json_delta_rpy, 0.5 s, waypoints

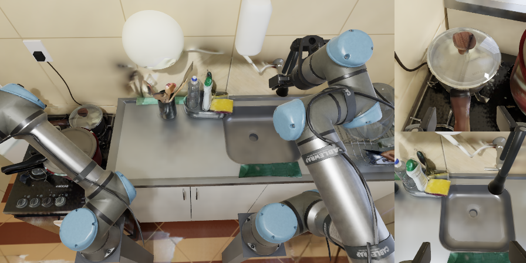R 374 -358 634, 49 2 -87, 3 -100 -1, 88. L 622 704 207, 18 -60 -78, -96 -29 0, 70. Camera -162 -42 1219, 54 -3 -84, -3 -100 1

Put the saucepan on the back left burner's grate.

{"done": true}
